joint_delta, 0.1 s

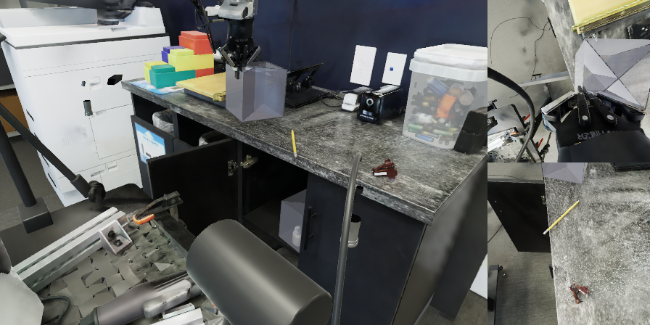R joints 32 52 -13 -57 17 114 125, 717 362 174, 4 14 -99, 96 -27 0, 4. Camera 87 -401 401, 57 67 -48, 76 -65 0

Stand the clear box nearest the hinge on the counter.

R498516503503502513496496
